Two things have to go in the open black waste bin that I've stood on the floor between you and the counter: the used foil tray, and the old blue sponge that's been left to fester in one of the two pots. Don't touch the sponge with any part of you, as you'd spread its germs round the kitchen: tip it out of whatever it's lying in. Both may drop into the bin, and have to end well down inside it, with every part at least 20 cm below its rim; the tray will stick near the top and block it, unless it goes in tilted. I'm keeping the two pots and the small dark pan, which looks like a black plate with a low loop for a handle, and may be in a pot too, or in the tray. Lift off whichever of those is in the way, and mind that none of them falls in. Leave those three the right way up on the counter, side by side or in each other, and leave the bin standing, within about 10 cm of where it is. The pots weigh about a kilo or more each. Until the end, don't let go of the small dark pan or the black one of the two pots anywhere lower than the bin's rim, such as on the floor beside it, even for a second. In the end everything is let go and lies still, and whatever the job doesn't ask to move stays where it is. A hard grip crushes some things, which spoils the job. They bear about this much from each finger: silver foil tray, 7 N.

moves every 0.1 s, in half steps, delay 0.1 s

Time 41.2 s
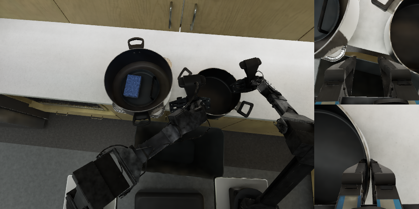C575 R593721337489593536596501526006 L518684303495587548599499512036

R664484489504520498495 L401428517479512490500
R658484494504518498495 L401452529477512491500
R650486493504516500495 L401490548477512491500
R644484496504516500495 L400512562479512490500
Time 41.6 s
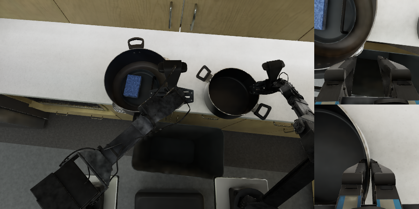C575 R616721335493593537598501518006 L502673306503594535600496501036

R644484494506516497495 L412538572481512492500
R648484491506516497495 L422556577481510492500
R650484491504516498495 L442560571485508494500
R653484487504518498495 L455554564489504493500
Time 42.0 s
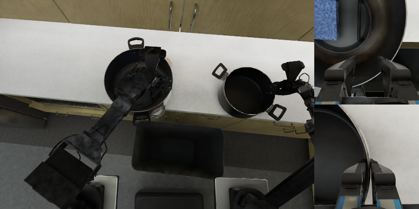C575 R635721334494593537599501513006 L486679317509597523599492492036

R643484486504516496495 L471536548493502495500
R631484485504516498495 L482526532
R603484486504512498495 L488512521
R581484489504512498495 L494504515
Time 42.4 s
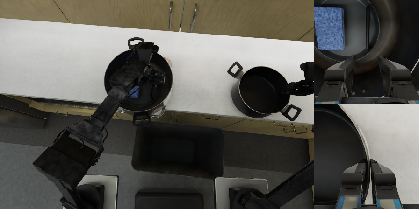C575 R652721333496593537600501508006 L481685323511598518599490491036

R559482491506510495495 L493502513
R545482493506508495495 L495502511
R541482491506508495495 L495502511
R541482491504508498495 L495500511
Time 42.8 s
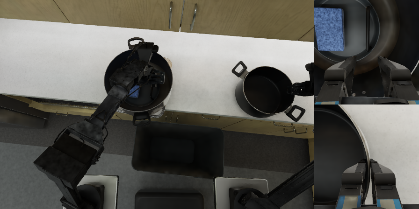C575 R656721332496593537600502507006 L481685323512598518599490490036

R541482491506508495540 L495502509
R541482491504508496540 L497502506
R533484492504506498529
R510488501502500498509
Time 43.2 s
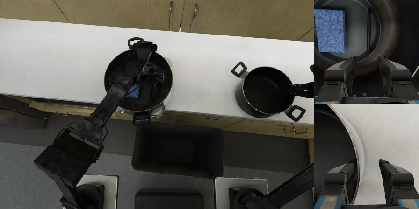C575 R660720331498592539600501503040 L481685324512598518599489491036

R501492506
R500494504
R500494504
R498494504
R498494504
R498494504
R498494504
R498494504
R498494504
R500494502
R500494504
R500496502
R500494504
R500496502
R500494504
hold
R500496504
hold
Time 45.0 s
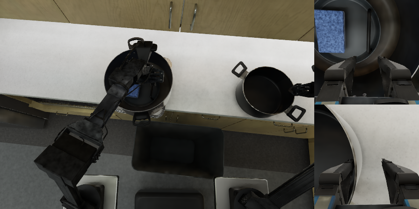C575 R661719331499592539600500503045 L481685324512598518599489491036

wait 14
R495490493 L502510502
R491478489 L504520504
R477454476 L507542511498502500500
R462440464 L514564517
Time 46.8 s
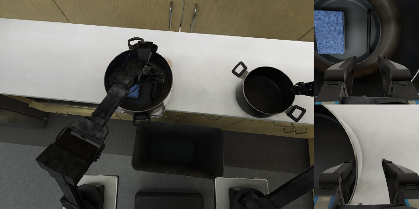C575 R661715331500592540600499503045 L481688325512598518599489491036

R443432456496500502505 L516580516500502502494
R427430456496500502505 L514588517500502500494
R409434460494500505500 L514582515502502500494
R398440467494498505500 L511576511
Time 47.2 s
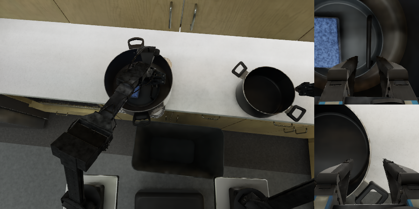C575 R654698325501591541600498501050 L483702328512598517599490491030

R386452473494496505500 L511562509
R380460475494498505500 L509552507
R377470478492498503495 L509534505
R373476480492496503495 L508526501
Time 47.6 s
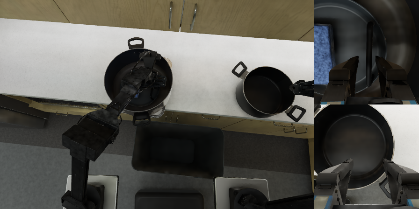C575 R637684322501591542600499501049 L483713330512598517599490490028

R373482482492496503494 L508512501
R379486484492496503500 L506504499
R398496485492496503500 L506498499
R414502486492496503500 L504498498
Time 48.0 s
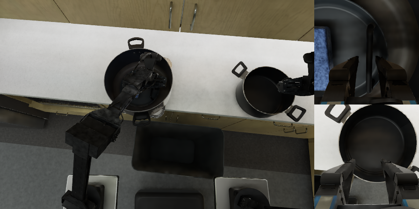C575 R617675321501590543600499501043 L484716330512598518599490490028

R440514485490498503500 L504498498500500500472
R456520487490498503500 L506498497500500500472
R474528487490498503500 L506498497500500500485
R485534488490498501500 L504496500500500500492
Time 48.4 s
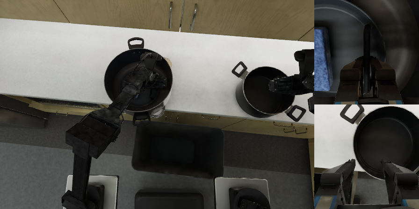C575 R608671321500590543600499502043 L484716330512598518599490490009

R487534489490498501500 L502488498500500500492
R487536489490498503500 L502478498500500500492
R487534489490498503500 L502448498
R487534489490498503500 L502420500
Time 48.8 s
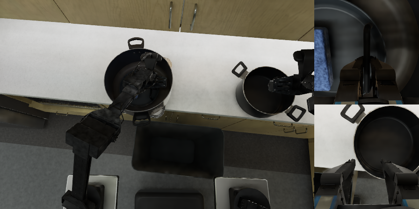C575 R608671320501591543600499502043 L484716330511598517599491490009

R491532493492498503500 L503386506504500500492
R491526495494498503500 L501364512508500499492
R498520496 L502350514510500501492
R498510500 L501348512510500501492
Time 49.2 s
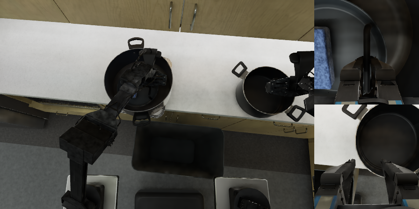C575 R606674319499592540600500502043 L483703328509599514599492491008

R500506500 L501352510510502501492
L501356508510502501492
L499372508510502501492
L497384508510502501492
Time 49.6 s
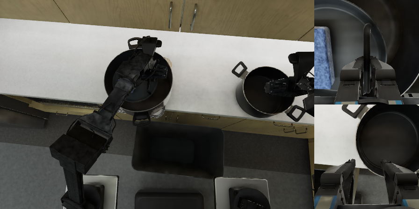C575 R606675319499592540600500502043 L483685329507599514599495491008

L499408506510500501492
L499426506510500499492
L501442506510502499492
L501452506510502497492
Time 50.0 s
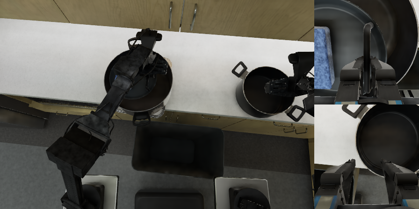C575 R606675319499592540600500502043 L482677329505599515599496491008

L503456506508502497492
L501456508510500497492
L503458506508500497492
L503462506508502497492
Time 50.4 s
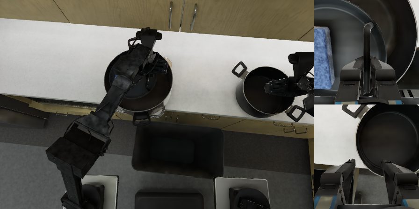C575 R606675319499592539600500503043 L482675329505599515599496491008

L502466504508502497492
L500478502
L498490502
hold
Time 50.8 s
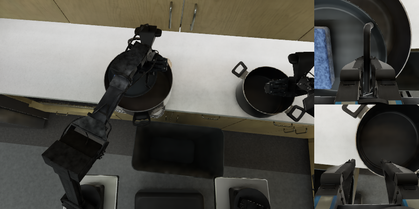C575 R606675319499592539600500503043 L482671330507598519599495490008

L498504500
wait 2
L509502489
L520502478
L544500449
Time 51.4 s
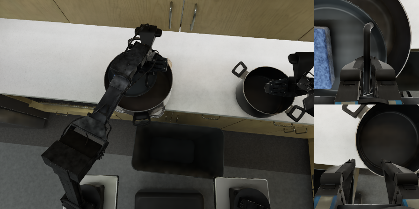C575 R606675319499592539600500503043 L483671330507598519599495490008

L568500426498504500492
L584498410
L588500405498506502492
L586502406
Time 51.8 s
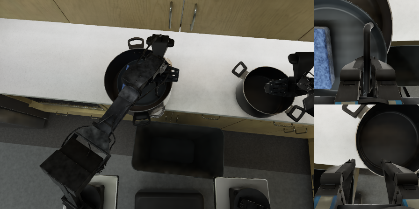C575 R606675319499592539600500503043 L494670318507598520599495488008

L580504406498504502492
L580506404498506502492
L578508407498506502492
L578512405498508502492
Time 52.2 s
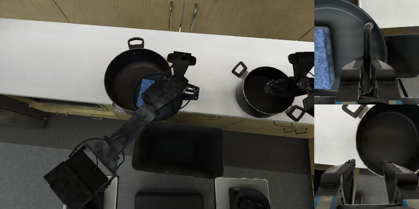C575 R606675319499592539600500503043 L510669302508598520599495485008

L575518403498510502492
L574524403498514502492
L574530403498518502492
L567544402498520502492
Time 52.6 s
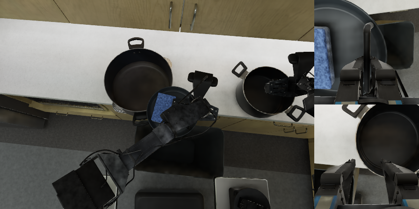C575 R606675319499592539600500503043 L524670286510598519597494478008

L563558402498520500492
L554574407493510493492
L545584414490500487492
L526590425485492478492
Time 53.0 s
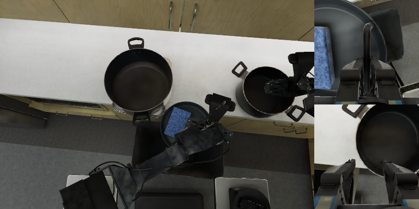C575 R606675319499592539600500503043 L536676270518597518594489468008

L511588434482488470492
L499578442480494462492
L496570446479500458492
L491562457480504464492
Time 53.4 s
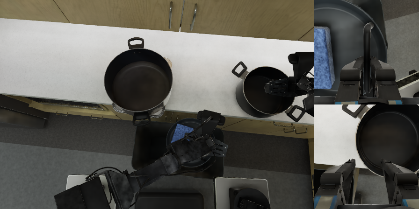C575 R606675319499592539600500503043 L539689257537592509590467471008

L484558470480504470492
L483548478483502476492
L484544482484500480492
L486542481484500482492
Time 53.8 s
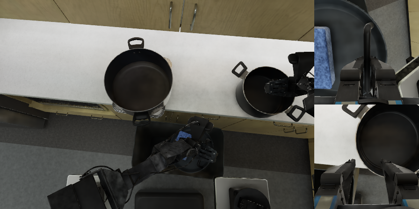C575 R606675319499592539600500503043 L538696251555583498578447467008

L486544481484500484492
L484550484482498484492
L480556482480500484492
L478564480478500482492
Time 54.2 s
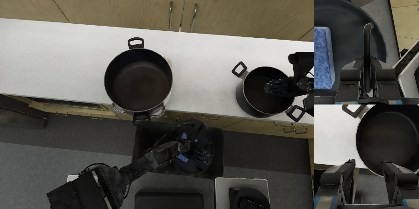C575 R606675319499592539600500503043 L538698249567574491567435464008

L478564480475498479492
L474566481470496469492
L472566483467496461492
L471558493465488456492
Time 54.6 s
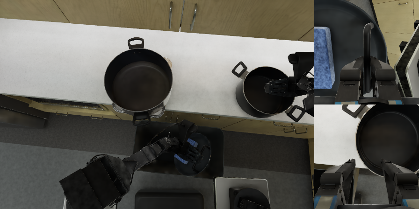C575 R606675319499592539600500503043 L536704246579559481551421466008

L472550499465484454492
L473538509466478450492
L471534513466474450492
L470528520466470450492
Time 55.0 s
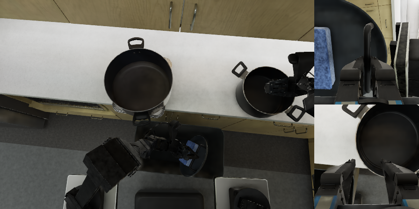C575 R606675319499592539600500503043 L534709247594528480525405482008

L468528520466470450492
L472528517471472457492
L474526515476476463492
L479522510483482474492
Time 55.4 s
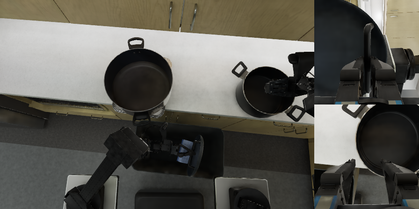C575 R606675319499592539600500503043 L532711250600497492497400499008

L480522504486486483492
L484520500489492493492
L483520496492494499492
L485520494494496501492
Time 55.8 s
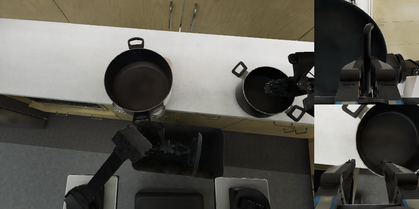C575 R606675319499592539600500503043 L531711252599487499487401503008

L483520492492496501492
L483522492492498501492
L487516493
L491510495
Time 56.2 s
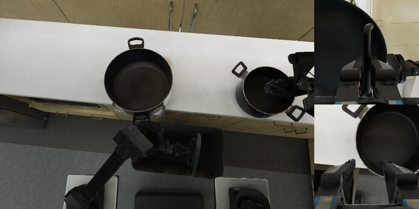C575 R606675319499592539600500503043 L530712252599486500486401504008

L494504497
L496504496
L496504498
hold
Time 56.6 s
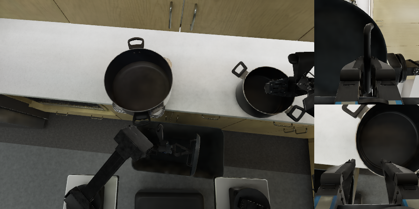C575 R606675319499592539600500503043 L530713251599486500486401505008

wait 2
L502498500503502506492
L504496498505504511492
L509490491513512525492
L515478488520520534492
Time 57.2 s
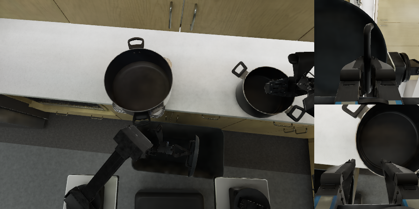C575 R606675319499592539600500503043 L529715250600493498493400506008

L519474488523524544492
L521478486526526547492
L520478484526524549492
L522478481526524549492
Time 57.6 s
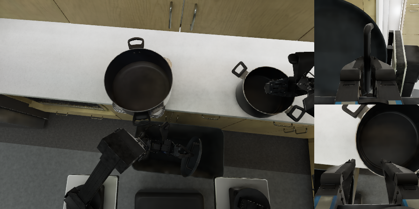C575 R606675319499592539600500503043 L530714248597521485520402494008

L524470483526518551492
L525462491526514551492
L527452507527506545492
L532448518529502541492
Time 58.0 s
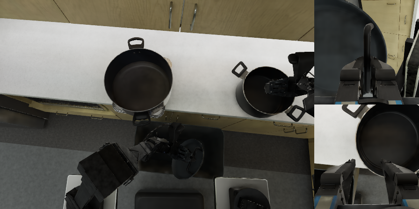C575 R606675319499592539600500503043 L531712244581554478551416481008

L531444527526498531492
L532444531525496523492
L530444531524496517492
L532444533522494516492
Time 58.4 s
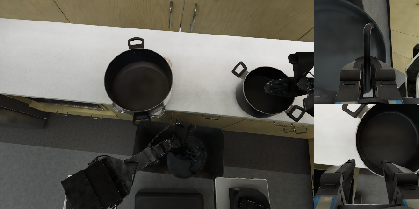C575 R606675319499592539600500503043 L532707245565574484570433476008

L532442533521494512492
L532440535521494510492
L534438536523494509492
L536436536523494509492
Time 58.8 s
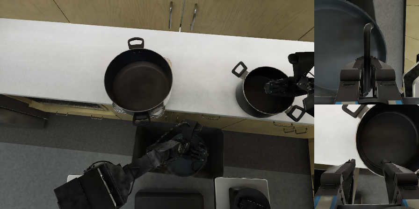C575 R606675319499592539600500503043 L533704248554584491581446476008

L537428540524494513492
L537422544524494515492
L538408552529496521492
L537402560529496525492
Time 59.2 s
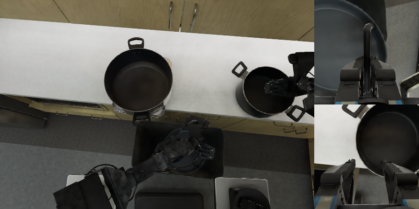C575 R606675319499592539600500503043 L534698253538592501590463478008

L531402563529506527492
L523412560525512527492
L504418570519512524492
L491418580514508519492
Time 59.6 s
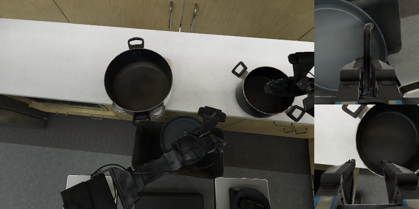C575 R606675319499592539600500503043 L534686263517598512595487471008

L473422596511496509492
L457426614510482501492
L443436621509478495492
L439440618509480493492
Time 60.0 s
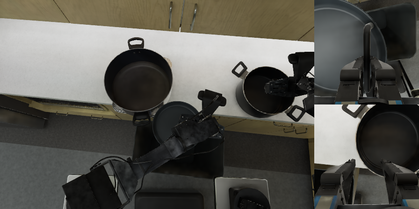C575 R606675319499592539600500503043 L525677277505599514597499474008

L437442616511484491492
L436442614511486489492
L434444614513490486492
L431446615513492486492
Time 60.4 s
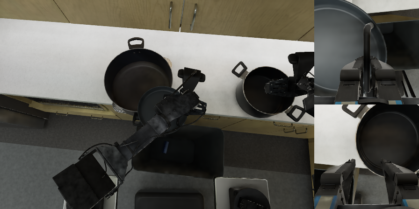C575 R606675319499592539600500503043 L511675294502599514599501483008

L429450615513492486492
L429454615513492488492
L428460613513494490492
L428470613511496491492
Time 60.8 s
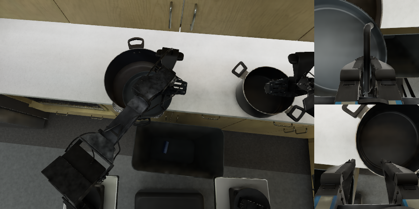C575 R606675319499592539600500503043 L496672311504599514599498487008

L437488602511496493492
L444500591511494493492
L468526570511496493492
L486546554513498494492
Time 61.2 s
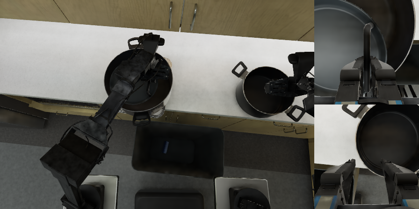C575 R606675319499592539600500503043 L482676324504599514599497490008

L500570538513500494492
L509590525511502495492
L512598519509502495492
L512600519509500495492
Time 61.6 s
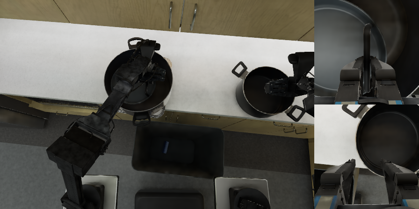C575 R606675319499592539600500503043 L480692327505599515599496490008

L510588521509500495492
L510576521510500497492
L509554523510500497492
L509538523512498497492
